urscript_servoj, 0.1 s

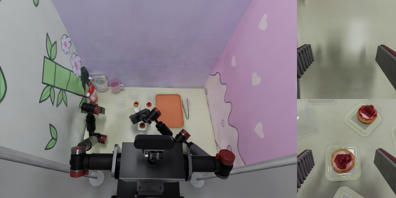R joints 145 -123 -125 -74 1 100 20, 388 111 72, 51 30 -81, 51 -86 0, 70. L joints -116 -90 102 -132 -2 140 -13, 398 409 60, 31 1 -95, -1 -100 -1, 70. Camera -119 31 1220, 49 -1 -87, 1 -100 2
servoj([2.5307, -2.1488, -2.1791, -1.2883, 0.0251, 1.7400, 0.3429]) # right
rq_move(0) # right
servoj([-2.0306, -1.5752, 1.7831, -2.2995, -0.0293, 2.4427, -0.2201]) # left
rq_move(0) # left

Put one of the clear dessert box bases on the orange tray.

servoj([2.5222, -2.1483, -2.1884, -1.2905, 0.0294, 1.7407, 0.3424]) # right
